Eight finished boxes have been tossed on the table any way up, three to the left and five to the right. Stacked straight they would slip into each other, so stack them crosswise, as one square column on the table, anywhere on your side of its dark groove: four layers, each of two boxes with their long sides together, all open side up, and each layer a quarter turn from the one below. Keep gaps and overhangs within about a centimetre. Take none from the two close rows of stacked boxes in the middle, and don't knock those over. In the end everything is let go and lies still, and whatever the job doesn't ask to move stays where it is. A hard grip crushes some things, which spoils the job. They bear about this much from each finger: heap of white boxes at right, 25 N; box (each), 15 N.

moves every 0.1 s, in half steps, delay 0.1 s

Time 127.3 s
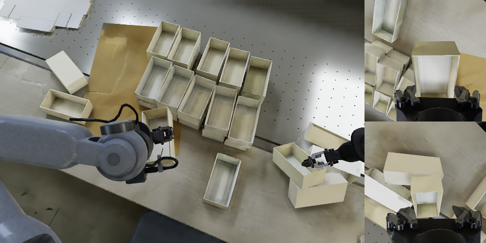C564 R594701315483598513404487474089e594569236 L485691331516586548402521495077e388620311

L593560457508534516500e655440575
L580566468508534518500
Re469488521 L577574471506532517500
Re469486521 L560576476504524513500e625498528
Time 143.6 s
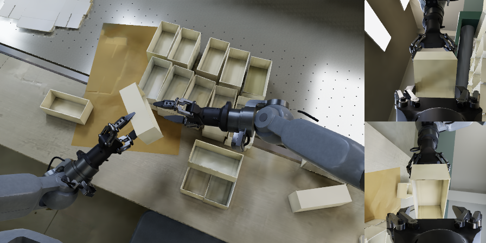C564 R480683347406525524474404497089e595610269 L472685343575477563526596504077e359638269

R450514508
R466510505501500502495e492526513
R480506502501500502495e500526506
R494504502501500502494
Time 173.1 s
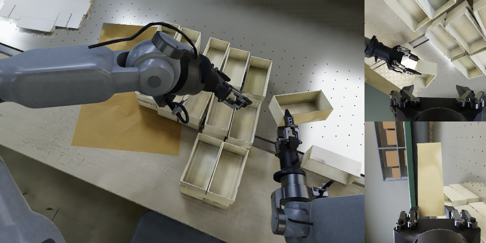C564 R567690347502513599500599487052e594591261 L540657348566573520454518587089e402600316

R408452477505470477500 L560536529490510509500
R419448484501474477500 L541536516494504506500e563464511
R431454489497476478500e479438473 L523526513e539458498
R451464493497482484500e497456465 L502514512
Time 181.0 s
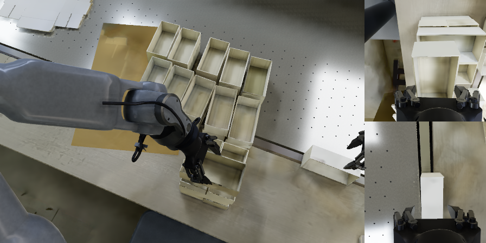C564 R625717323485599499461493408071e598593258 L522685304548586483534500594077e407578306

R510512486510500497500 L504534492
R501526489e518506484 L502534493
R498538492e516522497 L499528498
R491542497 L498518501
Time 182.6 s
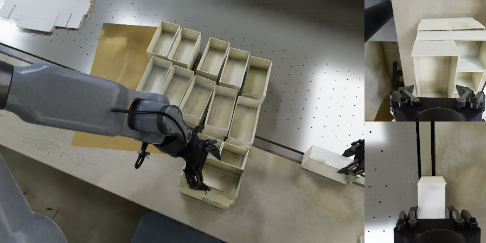C564 R625727321487599503461498408053e601596257 L522694303548586483534499594089e410581310

R502500499500500500494
R502500499500500500495
R500500500500500500495
R500486500500500500507 L496486501
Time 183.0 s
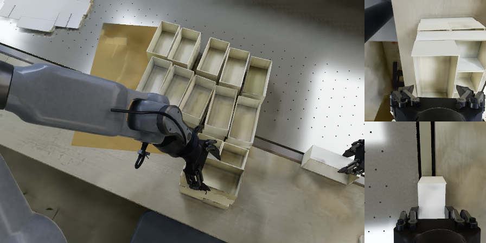C564 R625727321487599504461498408051e601595256 L522694303548586483534499594089e410581309

R500472500 L494472502
R492442502501502502500 L490448508499498498500
R484420503499504504500 L487430511497494499500
R454402513500510513500 L490424522488476496500
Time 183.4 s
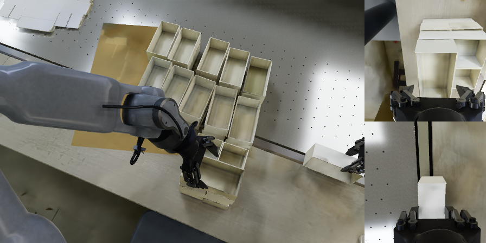C564 R624720320486599503460497408051e601592254 L520686303548586482533501594089e405579305

R423400517501514521500 L495424531480460492500
R402406522500516525500 L497430541475446489500
R395416520499520528500 L497438543471440488500
R389424520499520530500 L498446539469440489500e465492459
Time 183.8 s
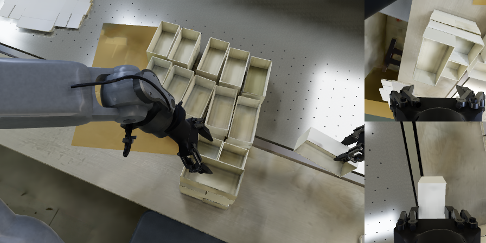C564 R608701323471596504450488414051e599584249 L519671310558580486501517599089e394580298

R384428519500520532500 L500450540469438489500e479478456
R384432519498520532500 L501456542469436489500
R384436517498520532500 L503458541469436489500
R384438517498520532500 L505462541469438489500
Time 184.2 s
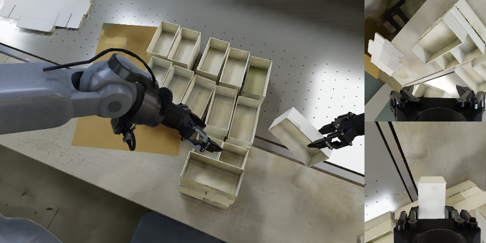C564 R585686327451587508441474423051e599579245 L520661318569572497459542581089e388578290

R383440515498522532500 L507464540469438489500
R383442515497522530500 L511472541467438490500
R380442514497520530500 L516476543467438490500
R394448511499516528500 L522490541474448492500
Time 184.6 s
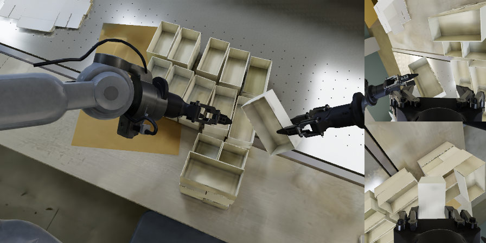C564 R561674331435574516437459435051e600577240 L522654327573567513434564540089e390573286

R412458508497514524500 L528496535481458494500
R441472505497510518500 L527510525489474497500
R461482502499506511500 L526514515496490499500e528500529
R484492501 L515508508e511506522
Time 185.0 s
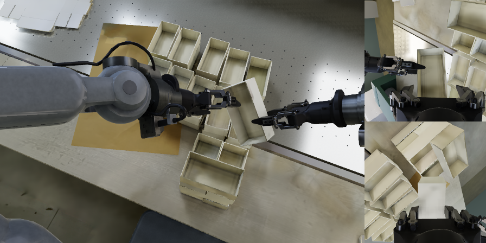C564 R546667333426564522438448441051e601576237 L527655333570567523429570513089e397568287

R493496498 L505500503
L503496503
L501496504
L501498504
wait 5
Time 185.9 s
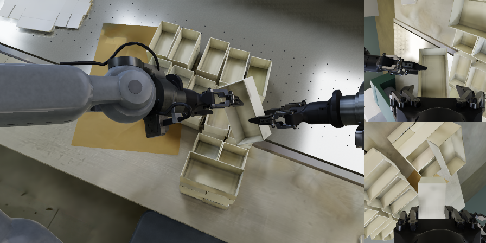C564 R545666333426563523438448442051e601576236 L528655334570567524430570512089e399569290

L508504504
L513510506
L526522515500502500500
L537530524
L537532522
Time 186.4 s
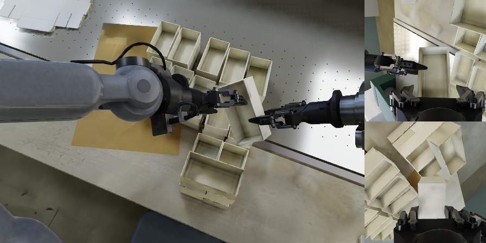C564 R545666333426563523438448442051e601576236 L532658336571567523430570512089e403568293

L534528514
L523520505498502501495
L513514502498502501495e512510517
L507506502500500500494
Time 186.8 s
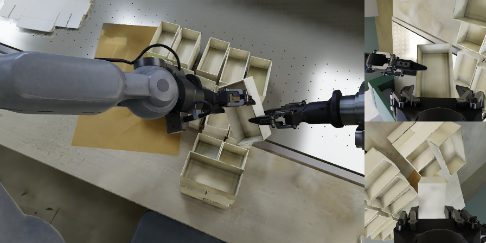C564 R545666333426563523438448442051e601576236 L538664339571567522430570512085e411569299

L502502499500500500494
L500500500500500500494
L499500498500500500494
L499500498500500500494
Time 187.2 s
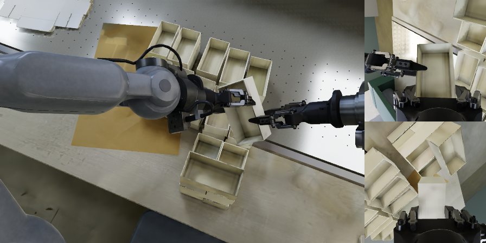C564 R545666333426563523438448442051e601576236 L538664339571567523430570512079e411570300

L501500497500500500494
L501500497500500500495
R498500501500500500539 L501500497500500500495
R498500501500500500539 L501500497500502500507
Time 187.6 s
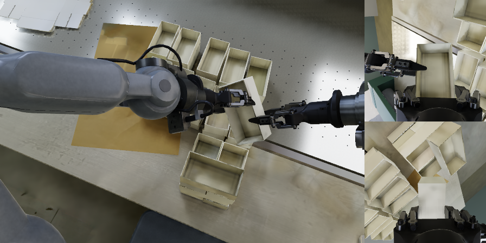C564 R544666333426563523438448442060e601576236 L538664339571567523430570512078e411570300

R500502500500498500529
R500502500500500500510
hold
hold
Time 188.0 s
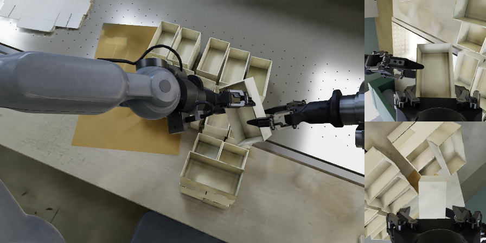C564 R544666333426563523438448442089e601576236 L538664339571567522430570513078e411570300

hold
hold
R511490496
R523482493
R551462488 L491492497
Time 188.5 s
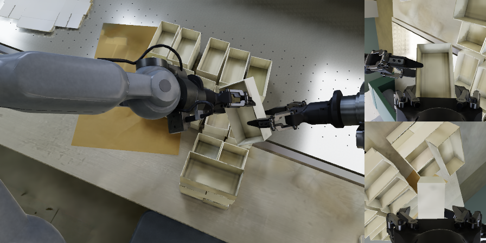C564 R545665332425563522438447442089e601576235 L538664339571567522430570513078e411570300

R570448481 L480484490
R586468472 L474484483492490501500
R589496458 L470488478482482504500
R591542439 L474498477470470510500
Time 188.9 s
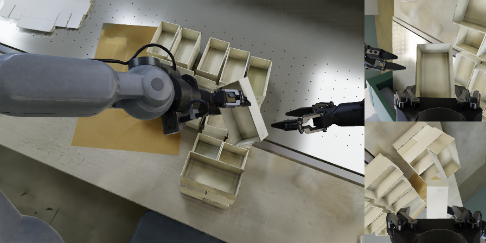C564 R561659325425563522438447441089e605576227 L533662336568570522428569503078e408569297

R593572430 L481504479458460512500
R583598420 L487512481452454514500
R573608421 L487518487451450516500
R557600431 L491524486449450517500e537508530
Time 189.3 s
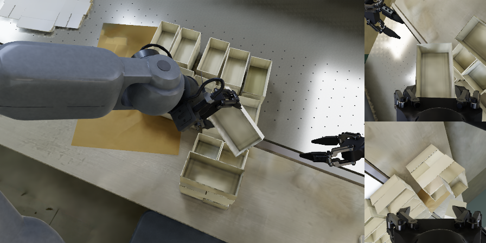C564 R576674313426563523438449441089e612582220 L529664331555582517428557460078e411567296

R548588442 L492526488448448515500e535516537
R531560460 L493530485448448515500
R521540474e518528486 L494534487449450517500
R509518489e511518488 L495536491456458512500
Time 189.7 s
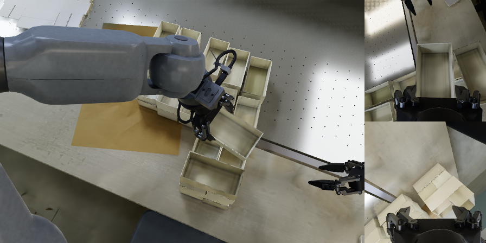C564 R585689302426563523438448442089e617589216 L526671328541591500447524419078e419568302

R504506499 L496536495463464510500
L494534496477478507500e532498506
L497528499489490504500e532486496
L496514501497496503500
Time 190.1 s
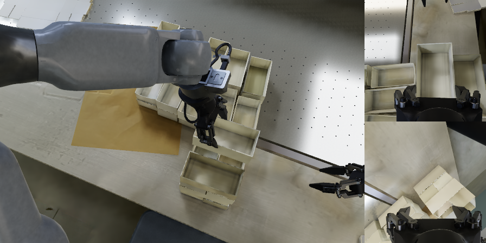C564 R585690301425563523438448442089e618591215 L526679326536592487465500406078e426570306

L497504503
hold
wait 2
L500506500
L500512500
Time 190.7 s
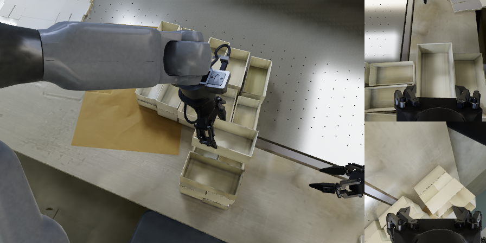C564 R585690302425563523438447442089e618591215 L526679326536593487466500406078e427569306

L497528499
L497540499e521498501
L496548495e527498504
L495550497
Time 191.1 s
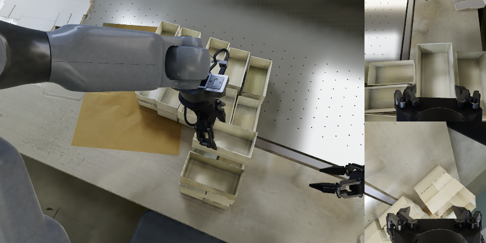C564 R585690302426563523438447442089e618591215 L526685327536592487466500406078e430570307

L496542495
L496536495
L499522496
L496516495
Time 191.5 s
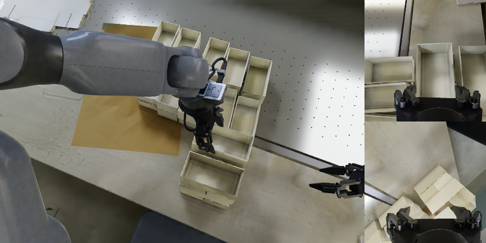C564 R585690302426563523438447442089e618591215 L526692327536593487466500406078e432572309

L499510496500500500514
L498508494500500500507e509494495
L498504494e509492495
L497502497
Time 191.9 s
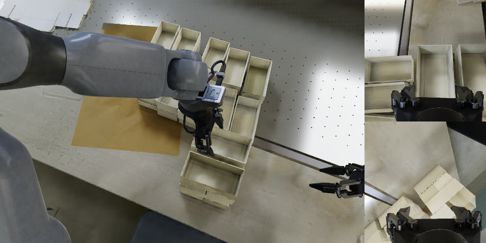C564 R585690302426563523438447442089e618591215 L525694327536592488467500406086e433572310

hold
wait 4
L500498500494500502500
L500496500489500504500
L506492506479500507500
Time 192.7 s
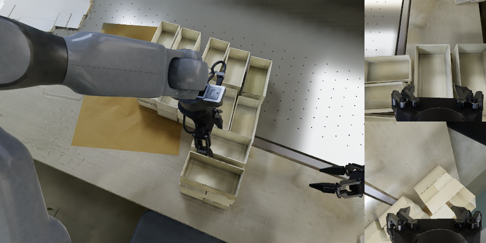C564 R585690302426563523438447442089e618591215 L525693326535592484466497406085e435572310

L509488508470498512500
L514488512472498511500
L516490511475498508500
L511494503485498505500
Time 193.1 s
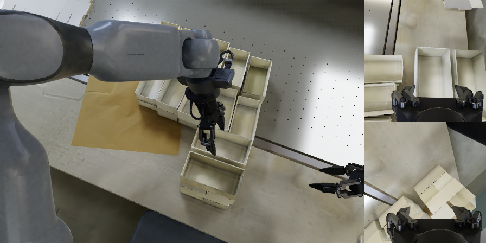C564 R585690302426563523438447442089e618591215 L526691325528590465467475409085e441576313

L506496498494498502500
L498498486e490504503
L495500478e485502501
L496500480
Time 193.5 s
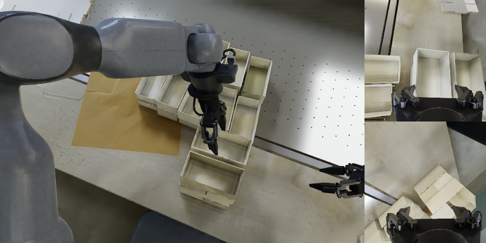C564 R585690302426563523438447442089e618591215 L527691324527588462468471410085e443578315

L498496486
L500496494
hold
hold
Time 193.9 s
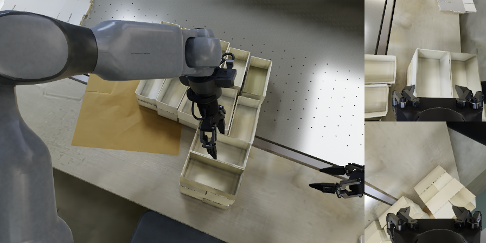C564 R585690302426563523438447442089e618591215 L526691322526588461468470410085e442577314

hold
L501488502
L502478506
L504454511
L506436517
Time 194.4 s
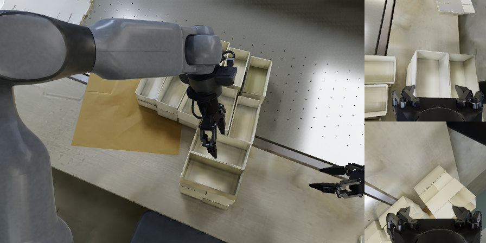C564 R585690302426563523438447442089e618591215 L526688322526588461468469410085e441576313

L500428519
L490430514
L490450509500500500505
L492468509500500500505
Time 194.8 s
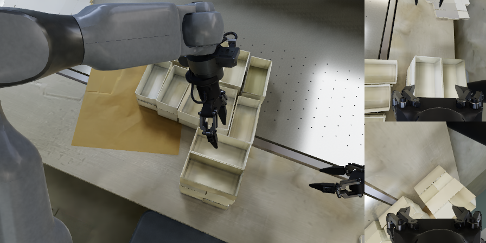C564 R585690302426563523438447442089e618591215 L525674324526588460467470410086e439571310

L495488504
L497496505
L497500503
hold
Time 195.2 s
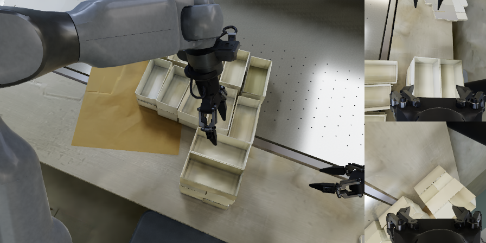C564 R585690302426563523438447442089e618591215 L524671324526588460467469411089e439570308

hold
hold
hold
hold
hold
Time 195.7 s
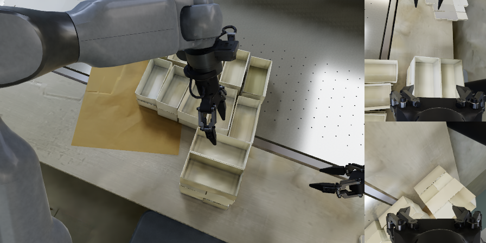C564 R585690302426563523438447442089e618591215 L524672324526588460467469411089e438570308

hold
hold
hold
hold
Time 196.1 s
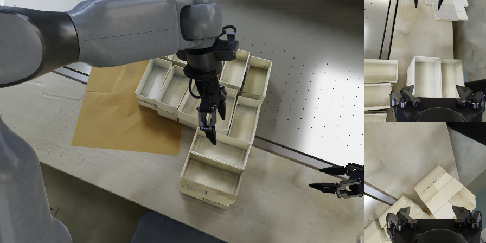C564 R585690302426563523438447442089e618591215 L524671324526588460467469410089e438570308

hold
hold
hold
hold
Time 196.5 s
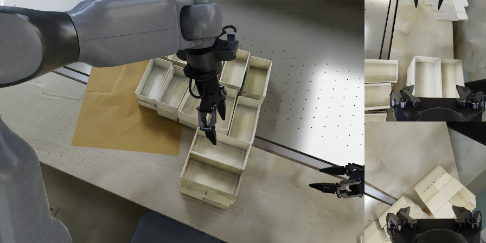C564 R585690302426563523438447442089e618591215 L524671324526588460467469410089e438570308

done
